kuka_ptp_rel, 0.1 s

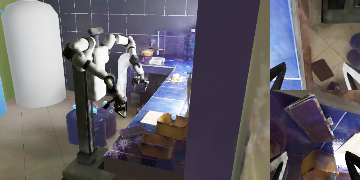R joints -70 81 -85 -106 -98 -35 0, 364 -333 141, 35 11 -93, -29 96 0, 89. L joints -54 72 -76 -142 -7 58 -58, 292 172 130, -3 -1 -100, -100 1 3, 89. Camera 918 -1651 819, -32 88 -34, 94 34 0

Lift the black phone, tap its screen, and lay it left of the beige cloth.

R: PTP_REL {A1 1.77, A2 -0.73, A3 -0.13, A4 2.04, A5 -4.99, A6 3.10, A7 4.10}
L: GRIP(89.1)
